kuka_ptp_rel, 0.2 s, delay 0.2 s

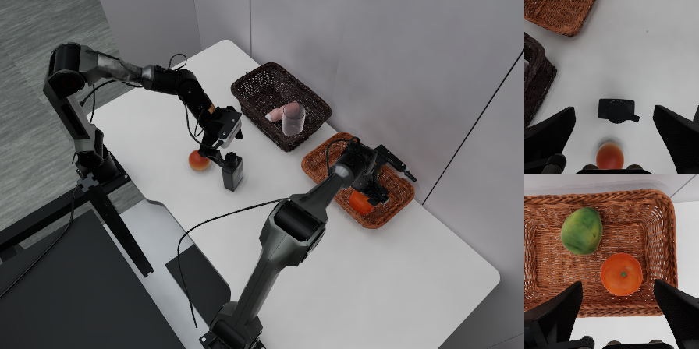R joints 12 122 -99 -9 53 18, 496 -228 121, 32 -1 -95, -1 -100 1, 87. L joints -30 91 -59 -22 42 47, 285 74 166, 19 -40 -90, -90 -43 0, 96. Camera -82 -496 1119, 34 40 -85, 76 -65 0

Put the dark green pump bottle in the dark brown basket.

R: GRIP(88.1)
L: PTP_REL {A1 0.11, A2 1.35, A3 1.55, A4 -1.81, A5 -2.38, A6 3.02}
L: GRIP(95.5)
